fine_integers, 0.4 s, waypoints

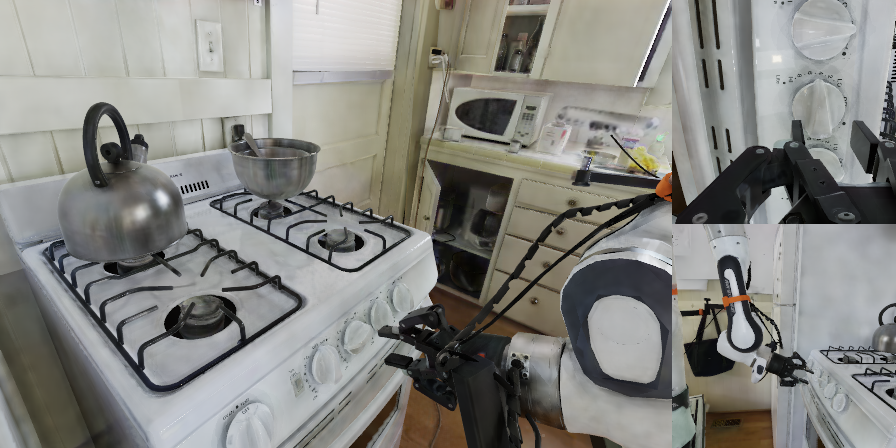R 456 -5 -37, 88 -29 -39, 36 -15 92, 39. Camera 400 379 330, 33 -84 -42, -92 -38 4
45587,-513,-3681,16878,11914,8200,3938

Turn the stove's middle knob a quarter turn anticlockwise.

45213,-380,-3125,16724,12073,8181,4026
